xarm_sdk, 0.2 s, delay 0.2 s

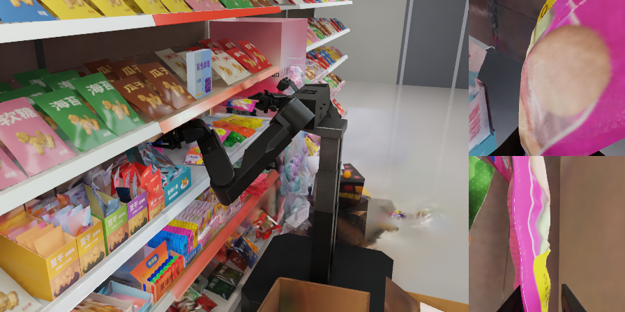R 330 -212 173, 76 64 11, -17 4 98, 26. L 475 401 132, 83 48 -27, 54 -82 18, 29. Camera -393 1723 644, 36 -87 -34, -92 -38 0
right.set_servo_cartesian([329.8, -211.6, 172.5, 83.9, 8.2, 129.3])
right.set_gripper_position(217)
left.set_servo_cartesian([475.5, 401.4, 131.9, 146.4, -71.2, 65.2])
left.set_gripper_position(247)

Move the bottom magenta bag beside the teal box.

right.set_servo_cartesian([329.8, -211.7, 172.4, 83.9, 8.3, 129.3])
right.set_gripper_position(0)
left.set_servo_cartesian([479.2, 412.5, 131.7, 141.3, -70.6, 71.1])
left.set_gripper_position(0)
